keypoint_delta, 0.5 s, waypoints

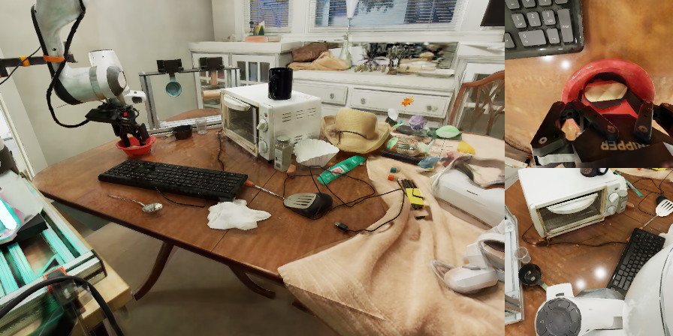R -454 388 952, 5 99 11, -91 0 42, 81. Camera 417, -1 46 89, 100 3 0

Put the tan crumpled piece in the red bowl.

R501498498495499501503499497
